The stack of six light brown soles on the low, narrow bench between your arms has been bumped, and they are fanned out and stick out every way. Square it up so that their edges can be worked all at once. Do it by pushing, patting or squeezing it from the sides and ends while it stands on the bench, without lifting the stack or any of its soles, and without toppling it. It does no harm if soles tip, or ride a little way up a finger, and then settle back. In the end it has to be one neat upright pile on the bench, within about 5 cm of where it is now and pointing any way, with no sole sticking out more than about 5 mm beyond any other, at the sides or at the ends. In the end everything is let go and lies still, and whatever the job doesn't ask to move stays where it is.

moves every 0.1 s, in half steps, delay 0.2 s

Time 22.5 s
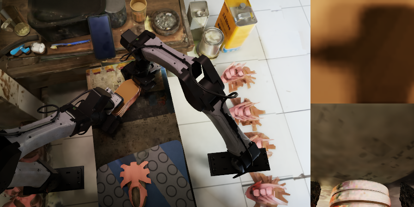C572 R477734341473592471572499431086 L454733311525592529579498438081

R530500543503514497500 L461502452493500508500
R520502530503510497500 L480502475497500503500
R510502519503506497500 L497500497500500500500
R497502503503502497500 L516492519503500497500
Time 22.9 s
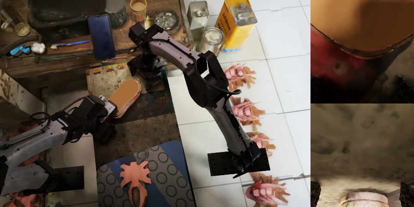C572 R482734346472592473568499427086 L448734304523594526579498438081

R486502492503498497500 L529486535509500495500
R486502492 L521490528507500494500
R489502495 L512492513506500496500
R489502495 L505492504
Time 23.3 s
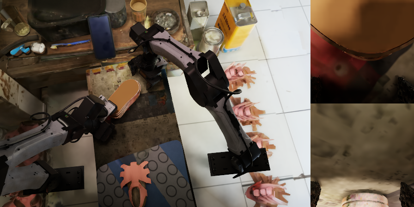C572 R482734346472592473568499426086 L449734305523593528579499438081

R489502495 L503492503
R489502495 L504492502
R489502495 L504492502
R489502495 L504492502
R489502495 L506494502
R489502495 L504494502
R489502495 L504494502
R489502495 L504494502
R489502495 L504496502
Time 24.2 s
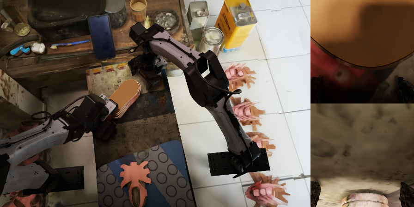C572 R482734346472592473568499426086 L449734306523593529579499438081

R489502495
R489502495
R489502495
R487498495503498497460 L500498500501500498460
R485496494503498499460 L500498500501500498460
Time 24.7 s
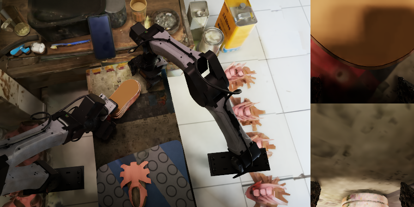C572 R482734346472592473568499426086 L450733306524593529579499438081

R488496493503500499460 L500500500500500500460
R491496496501500498460 L500502500500500500460
R493496497501502498463 L498502499500500500467
R494496500503502499484 L498502499500498500491
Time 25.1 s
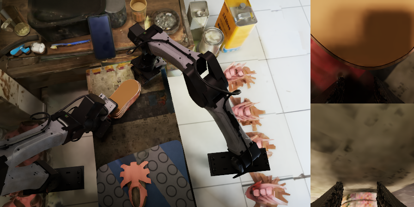C572 R481734346472592473569500427028 L450733306524592530579499438020

R490496504
R490496504
R490496504
R490496504
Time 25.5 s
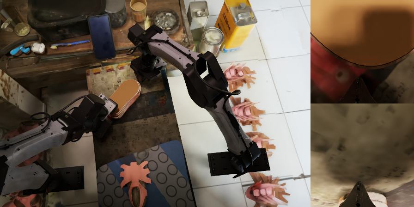C572 R481734345473592472568498427000 L450733306524592530579499439000

R490496504
R490496504
R490496504
R490496504
R490496504
R490496504
R490496504
R490496504
R490496504
R490496504
R490496504
R490496504
R490496504
R490496504
R490496504
R490496504
R490496504
R485488511507498505500 L501500503
R477478519510498508500 L504500506
R477478519510498508500 L506500507
R478478517510498508500 L507500509497500501500
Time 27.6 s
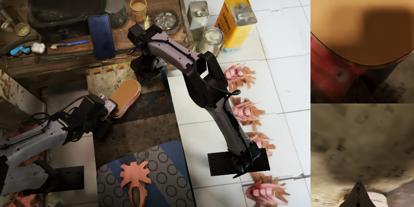C572 R481734345474592473568498426000 L450733306525592530579499439000

R488488508504498506500 L507500509
R494498500500498504500 L507500509
R494498500 L506498511
R494496500 L506498511
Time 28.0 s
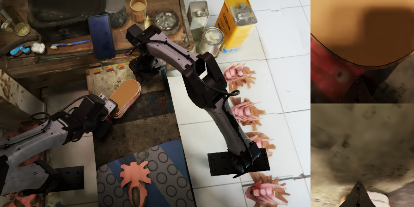C572 R481734345475593474568498427000 L450733306524592530579499439000

R494496500 L505498509
R494496500
R494496500
R494496500 L497502497
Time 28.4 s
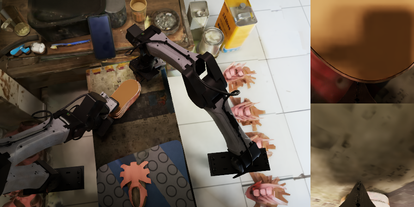C572 R481734345475593474568498427000 L451733308524592530579499439000

R494496500 L497502497
R494496500 L497502497
R494498500 L497502497
R494498500
R496498500
R497498501
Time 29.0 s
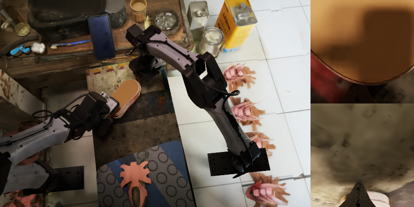C572 R480734345474593474568498427000 L451733308524592530579499439000

hold
hold
hold
hold
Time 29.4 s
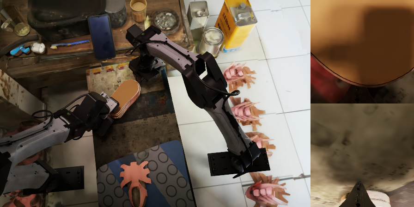C572 R480734345473593473568499427000 L451733307524593529579499439000

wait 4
R497496503 L502502501
R493492501501500503500 L501504503
R490492498 L504504506
R488492497500498504500 L505500509
R487492495 L510496513
R486492492 L510496513
R488492493 L512494513
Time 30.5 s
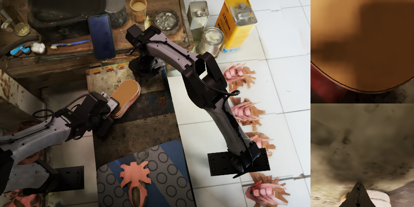C572 R480734345473592473569499427000 L451734307523593528579499439000

R488492493501496503500 L512494513
R488492493 L512494513505500498500
R489492491 L510492513506500496500
R489492491 L511490515506500496500
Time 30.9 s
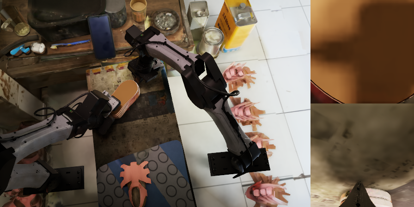C572 R479734344472592473569499428000 L452734309523593528579499439000

R489492491 L514486519507500494500
R489492491 L515488517507500494500
R490492492 L511488515507500494500
R490492492 L512490513506500496500
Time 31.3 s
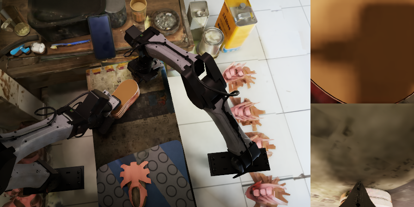C572 R478734344472592473569500428000 L452733309523593529579499439000

R490492492 L510490513506500496500
R492492493 L512490513506500496500
R491492494 L512490513506500496500
R492492493 L510490513506500496500
R491492494 L510490513506500496500
R491492494 L510490513506500496500
R491492494 L510490513506500496500
R491492494 L510492513506500496500
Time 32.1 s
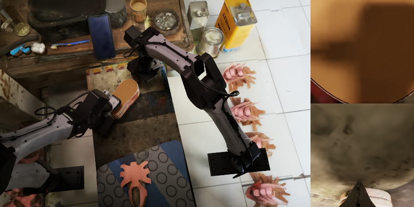C572 R478734344472592473569500428000 L452733309523593529579499439000

R491492494 L510492513504500495500
R491492494 L510492513504500495500
R491492494 L510492513504500495500
R505494509502502501500 L496500494500500500500
R518494525503506499500 L480508475494500504500
R525494530503508499500 L474504468497500503500
R531494536503510499500 L470500462497500501500
R539468542506512500500 L460490449501500498500
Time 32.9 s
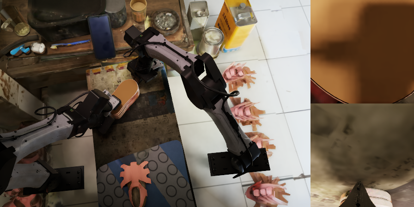C572 R478734344472592473569500428000 L452733309523593529579499439000

R548440546511514505500 L450490437503502499500
R556416542515516506500 L441484426503500497500
R556392542520516508500 L437484420506500496500
R550374537528512511500 L437482420505500498500
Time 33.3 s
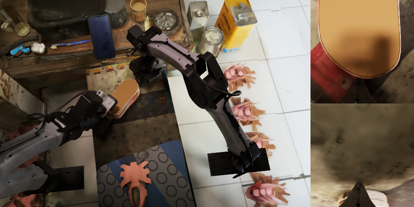C572 R481734344472592472568498426000 L452725309531587538579499439000

R544370529529510514500 L437490420503500499500
R543388522526510511500 L443508427496500505500
R500500500500500500500 L500500500500500500500
R500500500500500500500 L500500500
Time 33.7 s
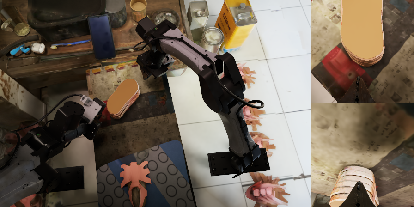C572 R488720344468592480565506424000 L449713307540576551580499439000

R502510505 L490506487
R504490510 L489522485491500505500
R505482519505504504500 L484530481488500508500
R507482520505504504500 L484532481488500508500
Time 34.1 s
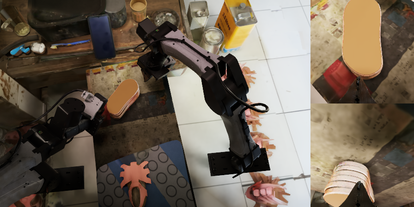C572 R488720342469593479566505425000 L452710310543572554580499439000

R507482520505504504500 L483532478487500510500
R505482519505504504500 L483532478487500510500
R493488523505502504540 L493528491490500509540
R479492526505500504540 L501524503491500507540
R471504534506500502540 L512524513490500509540
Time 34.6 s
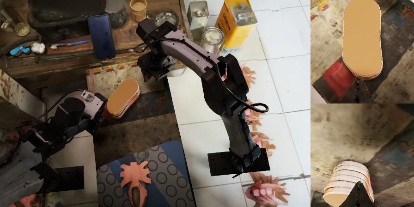C572 R488720342469593479566505425007 L452710310543572554580499439007

R470522531500498500540 L522516524491500505540
R475548524496498494540 L529516534494500504540
R477558519493498491528 L534520538494502504528
R478552512493496491512 L533522535494502504512
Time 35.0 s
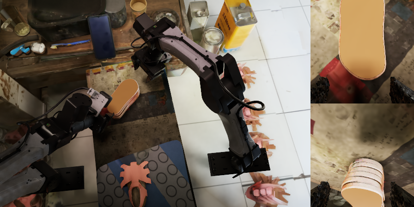C572 R483719347465592483565511425074 L453715312539578549580499439073

R482544508493496491500 L532520533
R497534501493498491500 L518518518497500503500
R511528494491500490500 L507520503496502505500
R516522492491500490500 L503512497
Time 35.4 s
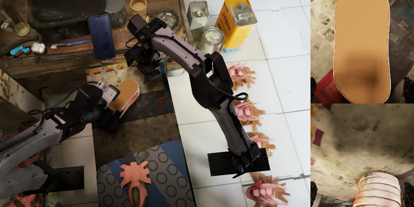C572 R479726351466592482566510426094 L458719318536581546580498440093

R516520493493500491500 L502508494
R516520493493500491500 L503504497
R513520495493500491500 L503504497
R513520495493500491500 L503504497
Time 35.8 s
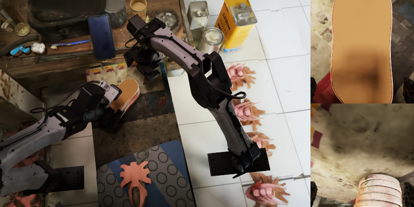C572 R479726351467592481567509426094 L458720318535582544580498440093

R515520495493500491500 L504504495
R513516495495500491500 L502502496
R510508497498500495500
R504500500
hold
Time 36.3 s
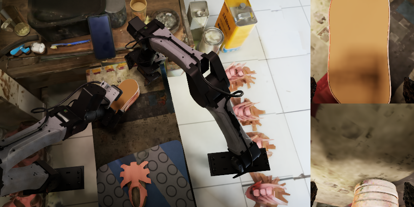C572 R480729349470593478567504426094 L459721318535583544579499439093

hold
hold
R494504493498498499500 L507498509501500498500
R492510484497496497500 L514496519503500497500
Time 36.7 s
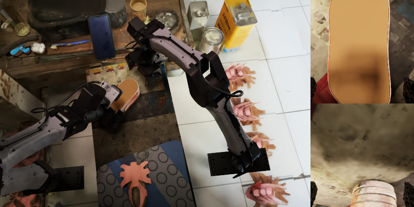C572 R480729349470593478567504426094 L459721318535583544579499439093

R482516471497494497500 L516510519500500500500
R472522456495490496500 L514524519497500503500
R464522444495486496500 L510534513494500504500
R464526440493484495500 L509538510493500506500
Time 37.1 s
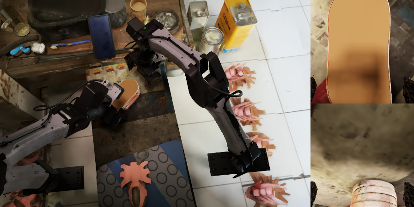C572 R479729348471593478568503427094 L460722320535583543579498439093

R469524444495486496500 L507532509494500504500
R473520450495488496500 L507528509494500504500
R478514459496490498500 L505522509
R482516465497492497500 L504518506497500501500
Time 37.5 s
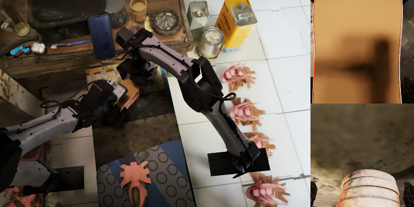C572 R473731340475593474574501433094 L461728321532586539579499439093

R491516475497496497500 L496522494494500504500
R495516481 L489526485491500505500
R499514487 L489520485493500506500
R500514489 L490516487494500504500
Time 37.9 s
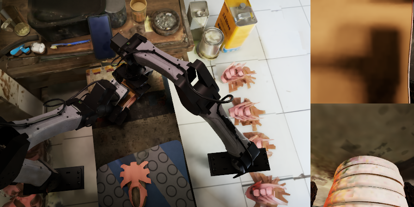C572 R470732336476593473577501436094 L461731321530588537579499439093

R500514489 L490514487494500504500
R500514489 L490514487494500504500
R499514491 L490514487494500504500
R500514489 L490514487494500504500
R501514492 L490512487494500504500
R500512494 L490512487
R500508500 L491510490
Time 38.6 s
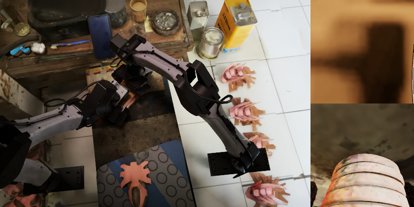C572 R470732335477593472577500436094 L461732321530588536579499439093

R499504502 L491508490
L492508493
R497498503 L494506493
R496498505 L495506496
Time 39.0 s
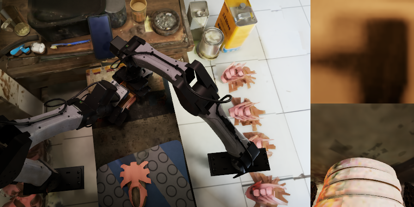C572 R471734334478593471577498437094 L461733320529589535579499439093

R497498503 L495504496
R497498503
hold
hold
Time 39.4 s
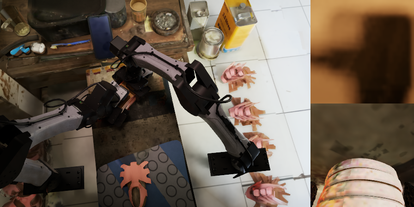C572 R470734334478593471577499436094 L460733319528590535579499439093

hold
R500498500499498502495 L502498501503500499495
R500498500499498502495 L502498501503500499495
R500498500499498502492 L501498503501500498492
R500498500499498502492 L503496503501500498492
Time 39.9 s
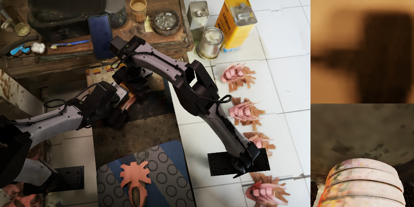C572 R470734334478593471577499436091 L460734319528590534579499439090

R500498500499498502492 L503496503501500498492
R500498500499498502492 L504496502503500499492
R500498500500498500492 L503498503501500498492
R500498500500500500492 L501498503501500498492
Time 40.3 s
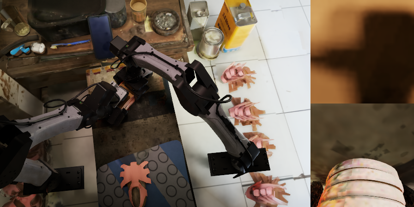C572 R470734334478593471577499436079 L460734319528590534579499439079

R500498500500500500492 L501498503501500498492
R500498500500500500492 L504498502501500498492
R500498500500500500492 L504498502501500498492
R501498498500500500495 L504498502501500498492
